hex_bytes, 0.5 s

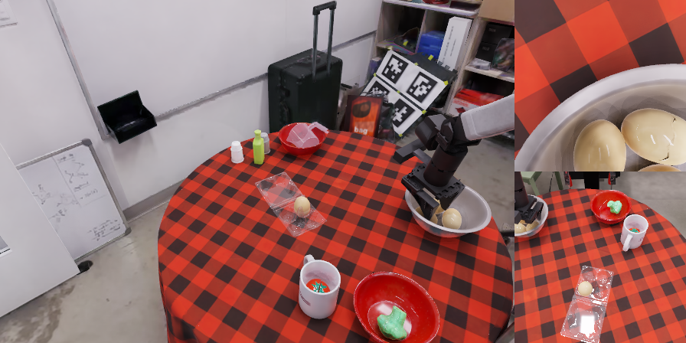R 423 633 599, -1 98 18, 86 -8 50, 57. Camera 699, -3 63 78, 100 5 0

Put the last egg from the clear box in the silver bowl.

99F69D57280A9838A63B1
